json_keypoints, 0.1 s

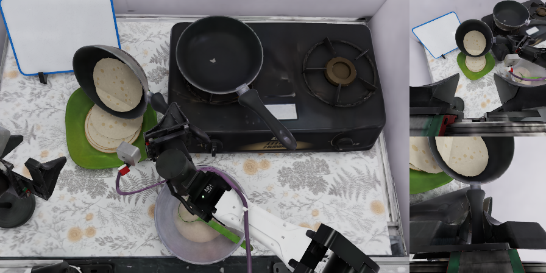R 386 52 174, 87 40 -28, 33 -4 94, 29. L 270 283 296, 82 -38 -43, -42 -91 0, 92. Camera 145 -3 852, 26 -3 -96, -1 -100 3
{"right": {"points": [281.4, 3.0, 208.4, 377.6, 52.6, 150.9, 393.8, 50.5, 197.5]}, "left": {"points": [171.7, 328.9, 348.3, 246.6, 232.7, 296.7, 293.3, 334.1, 296.2]}}

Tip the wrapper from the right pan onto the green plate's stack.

{"right": {"points": [269.4, 8.8, 210.5, 379.4, 51.6, 186.3, 382.2, 50.9, 206.1]}, "left": {"points": [171.6, 328.8, 348.3, 246.4, 232.5, 296.8, 293.2, 334.0, 296.3]}}
